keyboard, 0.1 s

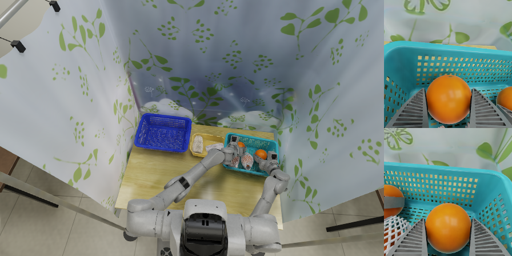R 487 1286 581, 0 67 74, 100 3 -3, 82. L 347 1285 641, 42 74 52, 90 -28 -33, 82. Camera 1333, 2 85 52, 100 -2 0

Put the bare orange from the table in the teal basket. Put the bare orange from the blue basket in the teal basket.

R> a1 x11 L> x10
